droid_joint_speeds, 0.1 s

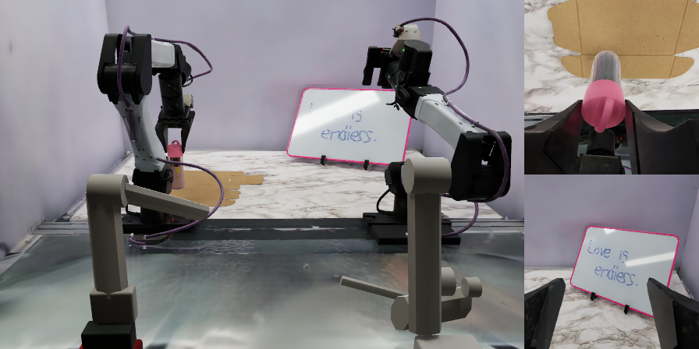R joints 12 12 29 3 9 -1, 221 -284 356, 95 5 32, 7 -100 -4, 87. L joints -10 64 58 -65 -2 -7, 197 279 156, 32 0 -95, -4 -100 -1, 42. Camera -1078 50 461, 96 -1 -29, -1 -100 0

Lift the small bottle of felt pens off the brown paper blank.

[0.00, 0.00, 0.00, 0.00, 0.00, 0.00, 0.00, 0.71, 0.01, -0.01, 0.01, 0.16, 0.49, 1.00]
